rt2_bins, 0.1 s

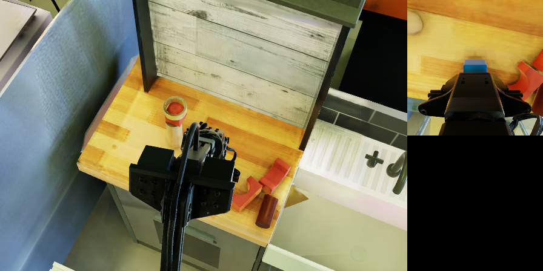R 299 65 27, 1 0 -100, 22 -98 0, 29. Camera -35 -73 912, 41 19 -89, 42 -91 0

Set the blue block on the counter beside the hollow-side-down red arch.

0 128 128 126 128 128 128 255
